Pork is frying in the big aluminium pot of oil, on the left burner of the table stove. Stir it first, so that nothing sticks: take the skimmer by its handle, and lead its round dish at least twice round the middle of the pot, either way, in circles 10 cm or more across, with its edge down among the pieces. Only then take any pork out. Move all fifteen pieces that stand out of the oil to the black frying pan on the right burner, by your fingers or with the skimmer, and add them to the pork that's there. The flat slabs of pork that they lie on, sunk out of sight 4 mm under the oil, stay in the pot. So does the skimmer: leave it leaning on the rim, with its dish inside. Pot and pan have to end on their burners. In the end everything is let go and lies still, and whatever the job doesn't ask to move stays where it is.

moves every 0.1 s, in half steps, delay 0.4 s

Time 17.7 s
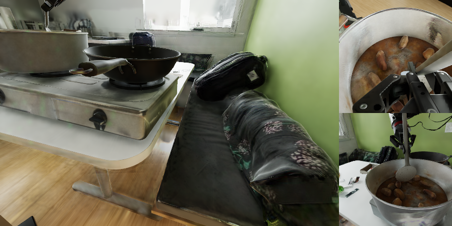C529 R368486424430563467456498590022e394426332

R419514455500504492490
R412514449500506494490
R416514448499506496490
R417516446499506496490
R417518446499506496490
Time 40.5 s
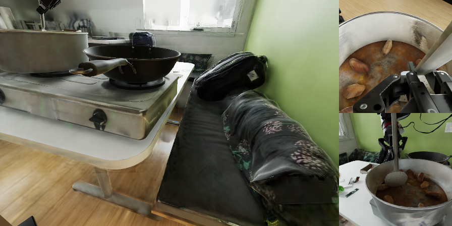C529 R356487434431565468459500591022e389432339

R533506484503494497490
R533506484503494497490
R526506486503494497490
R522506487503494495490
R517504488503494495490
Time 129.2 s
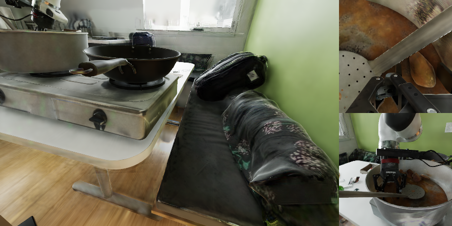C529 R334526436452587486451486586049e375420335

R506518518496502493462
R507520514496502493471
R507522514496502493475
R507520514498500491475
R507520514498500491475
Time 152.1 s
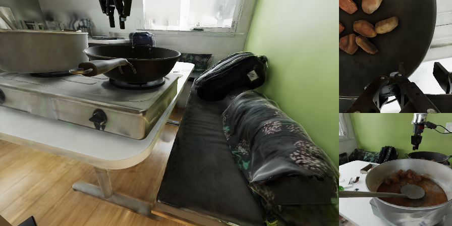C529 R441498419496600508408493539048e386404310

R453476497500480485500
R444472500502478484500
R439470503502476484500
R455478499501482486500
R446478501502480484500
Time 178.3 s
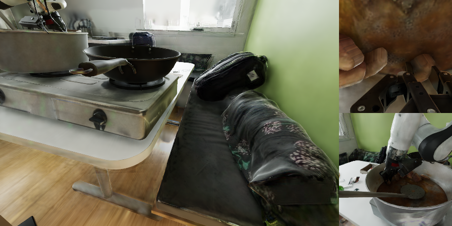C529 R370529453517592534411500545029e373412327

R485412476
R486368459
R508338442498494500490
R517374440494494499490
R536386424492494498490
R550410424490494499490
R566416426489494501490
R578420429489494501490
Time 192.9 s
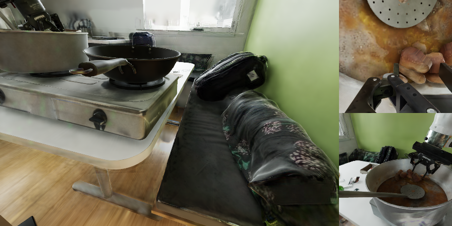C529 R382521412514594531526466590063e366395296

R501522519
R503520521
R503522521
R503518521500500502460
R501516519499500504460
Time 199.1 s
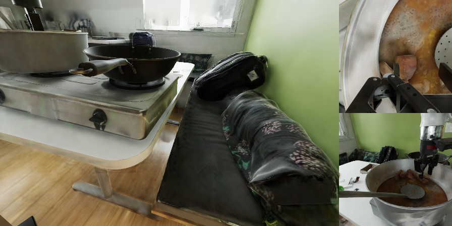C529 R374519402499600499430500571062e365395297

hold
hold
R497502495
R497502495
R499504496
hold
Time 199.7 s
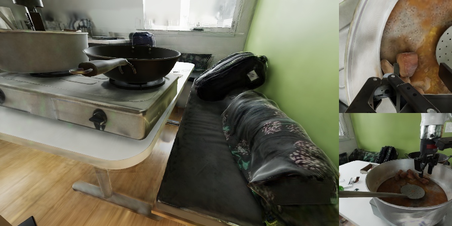C529 R375518402500600499430500571062e365395297

hold
hold
hold
hold
hold
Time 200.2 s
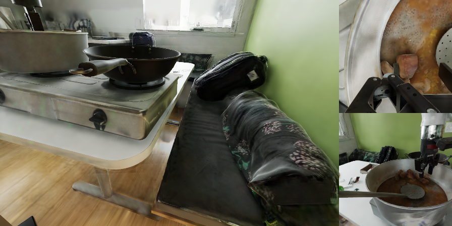C529 R374518401500600499430501571062e365395296

R501496502498512493500
R501492504495524486500
R501488504495536478500
R499486506494544476500
R496484509496548474500
R495486511497550472500
R496490516499550473500
R495494519499550473500
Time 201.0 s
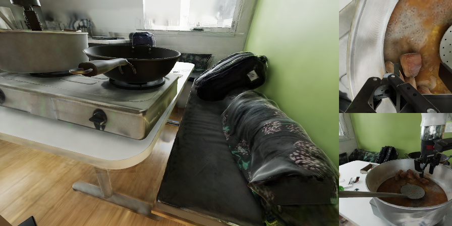C529 R375517401508600497441507580062e364395296

R494502523501550473500
R496508526501550471500
R494512525501536482500
R494512523499522489500
R495510519499510498500
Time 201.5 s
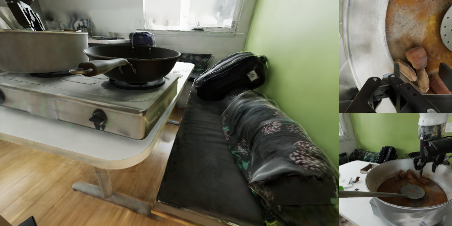C529 R375514400525596493470515594062e364396298

R498506516498506500500
R499504514
R499504514
R497506514
R498506510
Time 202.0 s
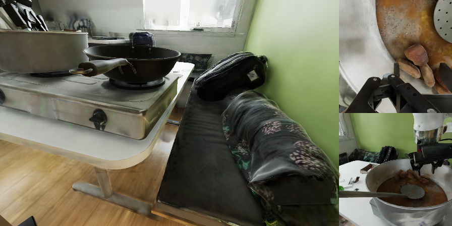C529 R375515401532594490485516598062e364397302

R499506506
hold
hold
R500496498
R501496496
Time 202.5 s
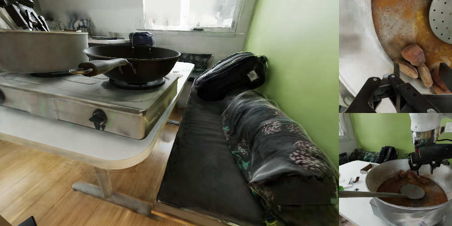C529 R374516403531594488486517598062e365398304

R499496496
R501498496
R501498496
R501498496
R501498496
R501498496
R501498496
R501498496
R501498496
R501500496
R501500496
hold
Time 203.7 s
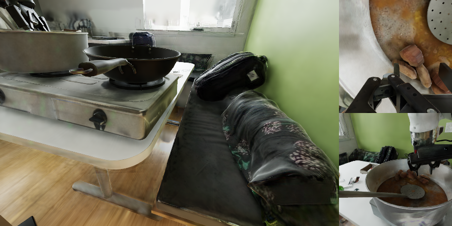C529 R374516404531594488486517598062e366398305

hold
hold
hold
hold
R506514501500500500507
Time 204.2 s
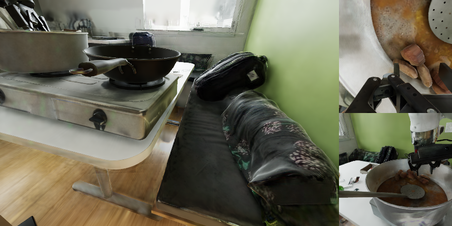C529 R375515403532594488486517598062e365398304

R512528501500500500507
R518544501500500500505
R520556503
R516554510
R511554513
R509548515
R507544514
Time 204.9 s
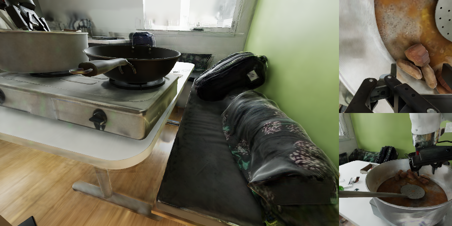C529 R377518401533594487486518597070e366398305

R505538514
R505536514
R502528515
R502524515508500502500
R502522515510500502500
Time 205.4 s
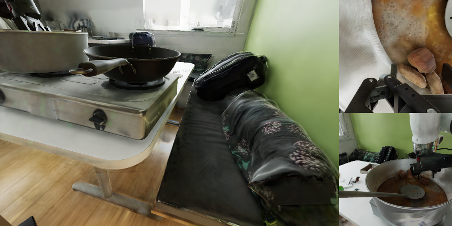C529 R379525400533594486486519597070e368399308

R500520515514500503500
R501518513516498504500
R501514511517498504488
R502508507518498502488
R503506505514500501483
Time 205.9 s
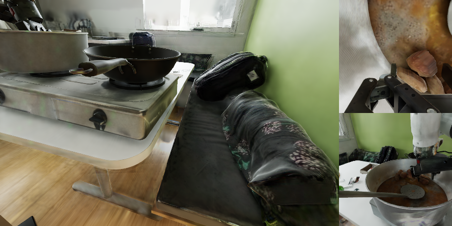C529 R380528401532594489485516598070e368400308

R501506504510500501491
R499504506508500500460
R500502508506500501460
R500502506504502501460
R500504506504502501462
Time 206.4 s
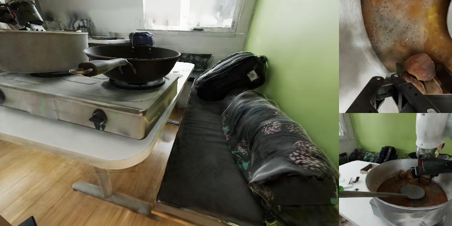C529 R380529401531595495484510598047e368399307

R500504506504502501462
R499504506504500501462
R499502506
R499502506
R499500504
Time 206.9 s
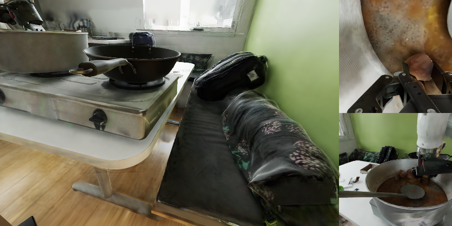C529 R380529401531595496484509598038e368399306

R499500504
hold
hold
hold
hold
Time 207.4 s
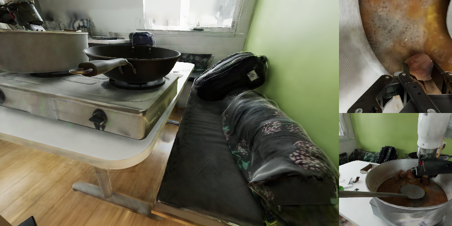C529 R380530402530595497484508598038e368399306

R491472502
R483446502
R485400500
R489364493497502503490
R518348480495502505490
R542346471492500506490
R565364465492498508490
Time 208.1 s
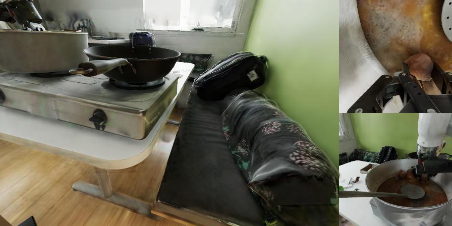C529 R380525404531595500484505599038e366398303

R580384462491498510490
R582410463491498510490
R579430464489498512490
R574452467489498512490
R572466469489498512490
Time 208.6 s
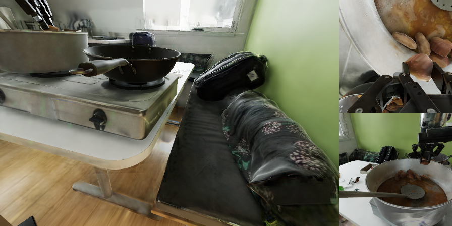C529 R388498403530595502485503599038e362394290

R569484470491498512490
R569496470491498512490
R569510472491498512490
R568518474493498513490
R567532480495496513490
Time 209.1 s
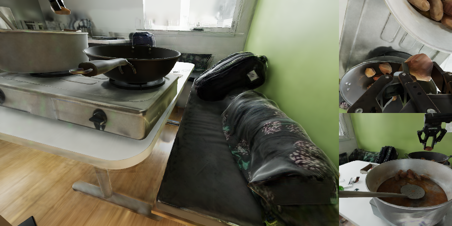C529 R406488398529596501485503599038e361393284

R566542484497496514490
R564554485497496514490
R559562486497496512490
R554570489497496512490
R550574490497496512490
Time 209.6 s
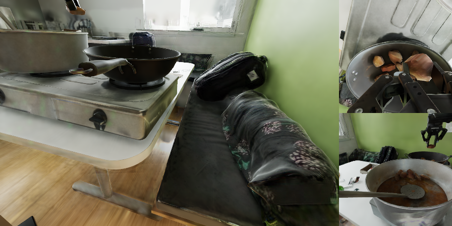C529 R422490393527596499486505599038e364393285

R546580491497496512490
R541584492497496512490
R534590494498496510490
R528594497498496510490
R521592499498496510490
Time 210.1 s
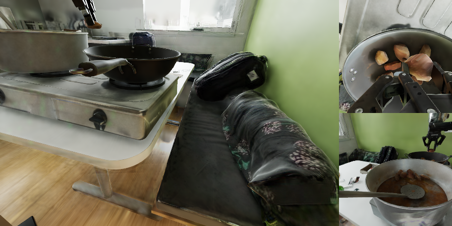C529 R434501390524597499485505599038e369394290

R517584498496496507490
R513572499497496505490
R509548498497496505490
R509538498497496503490
R509532496
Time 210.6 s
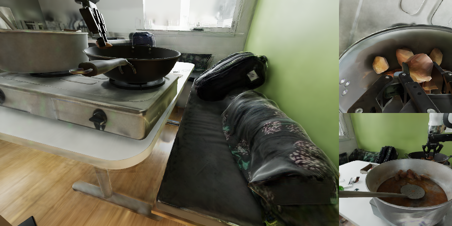C529 R440516389520598499485504599038e375396296

R509532496
R508532494
R507532496
R507532496
R507532496
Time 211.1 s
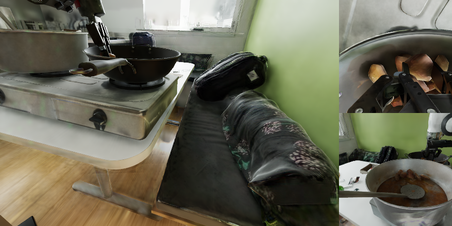C529 R441523390519598500485504599038e379398300

R507528496
R505522495497500503517
R505514495497500503517
R503510495498500501517
R503508497498500501510
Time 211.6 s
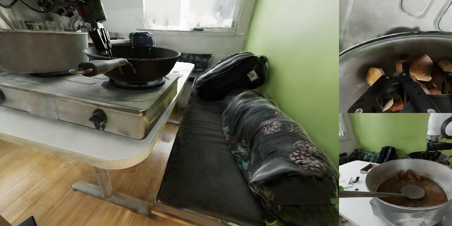C529 R441527390519598500484504599038e380399302

R503508497
R503508497
R501508496
R500504500
hold
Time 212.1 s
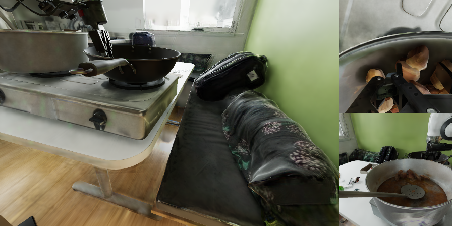C529 R442528389519598499484504599055e381399302

hold
R500496502
hold
hold
hold
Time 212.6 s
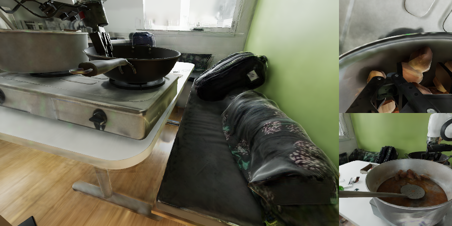C529 R442529389518598499484504599055e381400303

hold
hold
hold
hold
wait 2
R494472500
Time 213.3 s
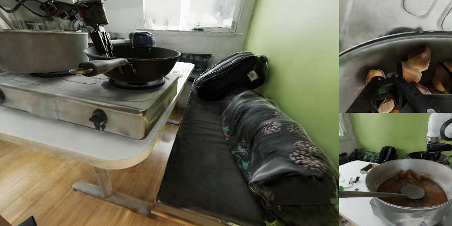C529 R442529389519598499484504599055e381400303

R489444501
R479402503495488497494
R467366500491476494494
R447350505488466491489
R432350510486458490493
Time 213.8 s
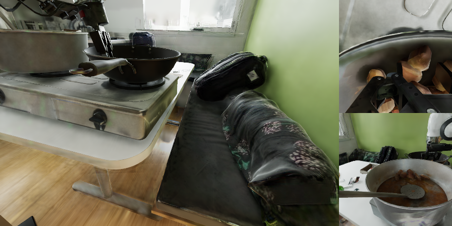C529 R442527389519598498483506598055e380399301

R418372516484456490489
R412394521484458490494
R415422526484462490491
R418442529484464490495
R445466523487474493500
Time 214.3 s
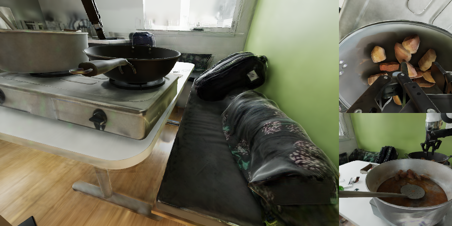C529 R434502392525597494464515592040e372395294

R445472523487476495494
R442472527487474495494
R455478524491480496500
R445486531489478495500
R438496534487476495500
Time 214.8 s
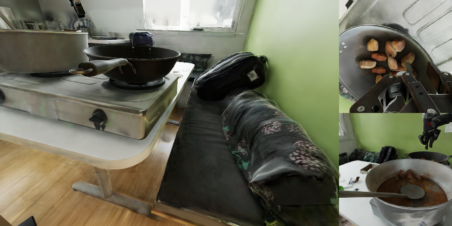C529 R420490397532594491446526580028e366394291

R431516538484472496491
R428534542483470496491
R437556538483470496489
R448572534481470495500
R460584527481472495491
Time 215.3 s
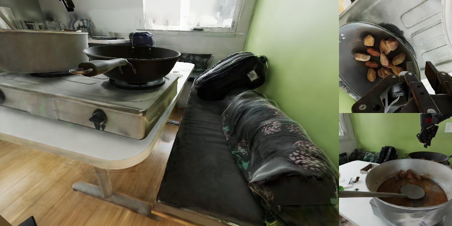C529 R409487401538592489436535569022e365395294

R465590524481472495500
R477564519486480499500
R476560521488480499495
R481552520490480499495
R479550519490480498500
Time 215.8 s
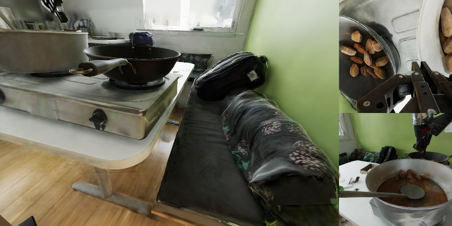C529 R399499405544589485427545551006e367397301

R481538518494486499500
R486536515498490501500
R493532513500492502500
R497530512500494500499
R497530512502494500499
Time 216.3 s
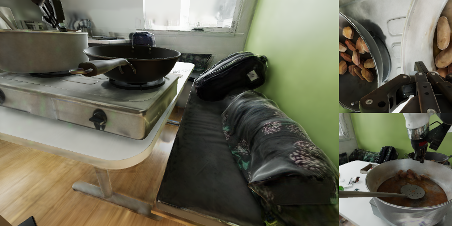C529 R396509406547586482423550539001e369400308

R497530512501494502499
R497530514503494503499
R497530512503494503499
R499530512504494501499
R498524510504496501499
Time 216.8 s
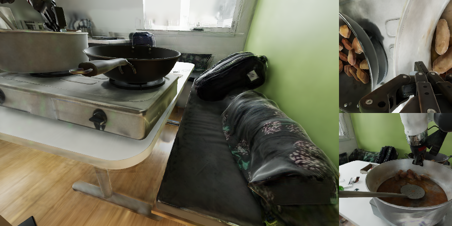C529 R397512406548586481422552536001e370401311

R498520510505496503499
R496516509505498503499
R496512509506498501499
R496512509506498501499
R496512509506498501499
